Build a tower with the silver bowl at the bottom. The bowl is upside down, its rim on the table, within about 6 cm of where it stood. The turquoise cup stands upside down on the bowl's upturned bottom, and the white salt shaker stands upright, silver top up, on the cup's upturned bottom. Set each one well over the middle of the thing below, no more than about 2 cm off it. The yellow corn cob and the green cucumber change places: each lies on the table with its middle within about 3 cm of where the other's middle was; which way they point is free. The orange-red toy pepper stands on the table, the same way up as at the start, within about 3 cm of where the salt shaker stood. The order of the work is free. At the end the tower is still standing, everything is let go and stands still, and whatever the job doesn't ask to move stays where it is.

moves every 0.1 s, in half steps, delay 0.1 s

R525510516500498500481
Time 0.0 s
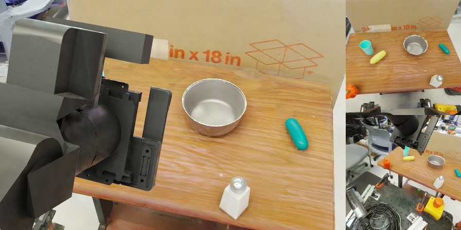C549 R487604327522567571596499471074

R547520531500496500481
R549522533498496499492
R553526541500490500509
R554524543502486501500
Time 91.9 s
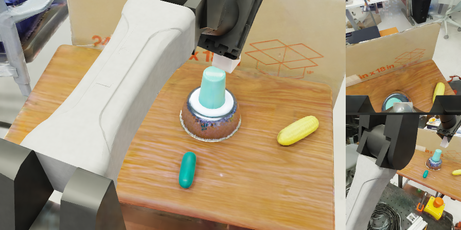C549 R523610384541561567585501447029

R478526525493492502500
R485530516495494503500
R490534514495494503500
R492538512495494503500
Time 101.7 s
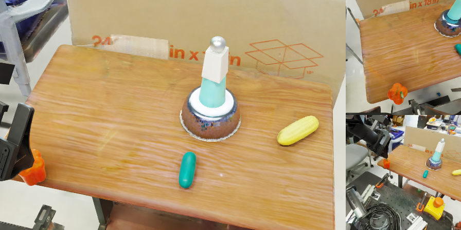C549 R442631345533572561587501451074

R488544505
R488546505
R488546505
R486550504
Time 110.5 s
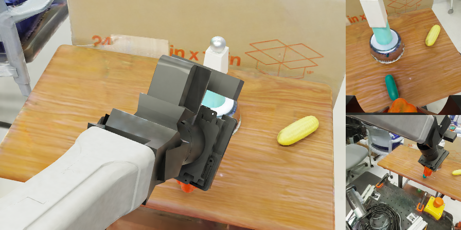C549 R513635341534574559587500450044

R579532494502490499500
R558528503504488499500
R543532511504488499500
R534536512506488500500
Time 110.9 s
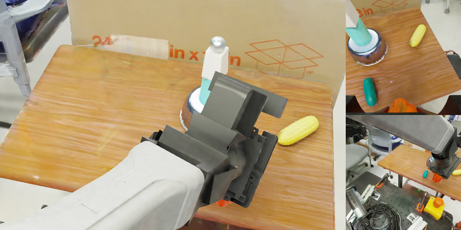C549 R525638337534574558586499450044

R529540515504490499500
R521534515504490499500
R514536510502494501500
R507536511502494501500
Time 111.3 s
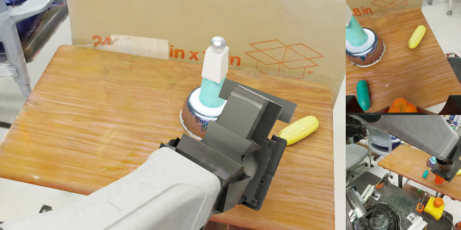C549 R527641339533573560588500452044

R503540509
R502546507
R501546504
R500550500
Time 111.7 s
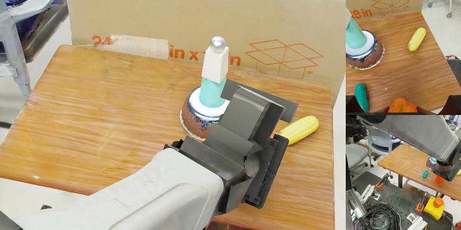C549 R528642341533572561588499453044

R499552498
R497550497
R497546497
R497540497
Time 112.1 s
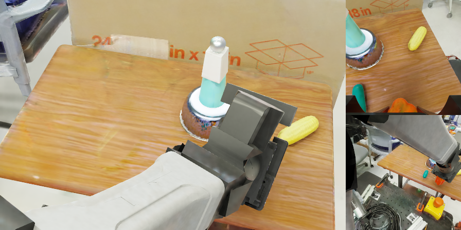C549 R529645341533572561588499453044

R497536497
R497536495
R497536495
R495534494
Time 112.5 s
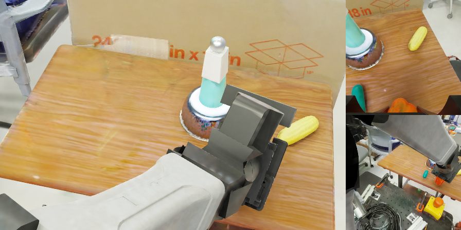C549 R528647341532572562589500454044

R497520495
R501504498
R503496503
R502496501
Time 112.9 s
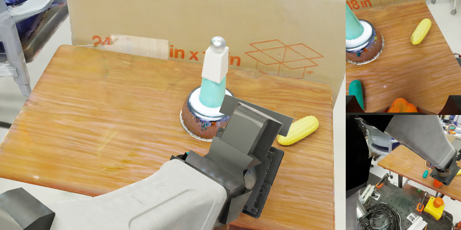C549 R528650341531573561589501455044

hold
hold
hold
R500498500500500500523
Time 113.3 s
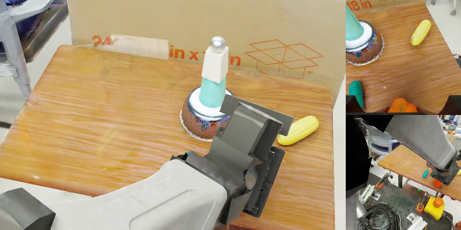C549 R528649341531573561589500455044

R500498500500500500523
R500498500500500500515
hold
hold
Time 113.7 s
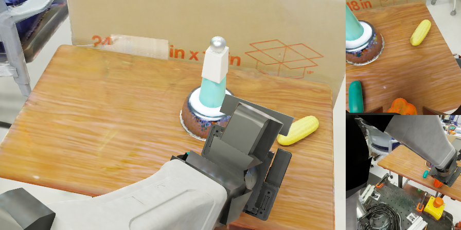C549 R528649341531573561589500455067

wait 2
R489476480
R481454459
R458428437
R440412428
R421436458500496500495
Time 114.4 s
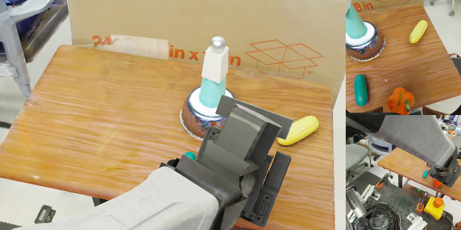C549 R525640334532571563589500454067

R409474483497494503495
R403508504492494506493
R417536521489496507500
R443538529493500504500
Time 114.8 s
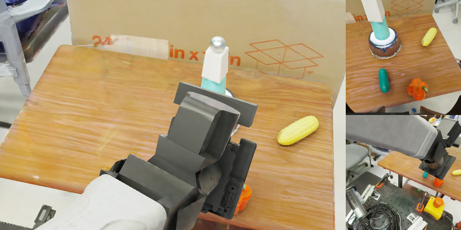C549 R510636335528571565592500461052

R464532537
R477534537499504502500
R489528536
R500518535
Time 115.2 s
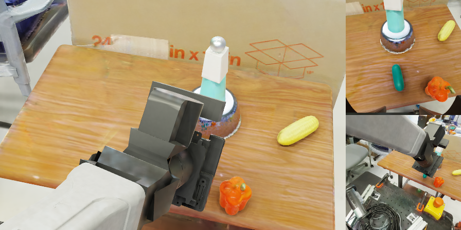C549 R505642339526573564592501462056

R504514535505504497500
R502510534
R502502534505502497500
R502500534505502497500
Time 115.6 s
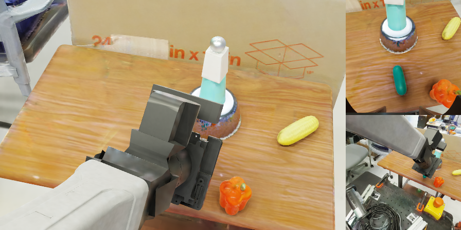C549 R505646342526573563592501461056

R504498535505502497500
R504498535507502498500
R504496530507502498500
R501492523505502497500
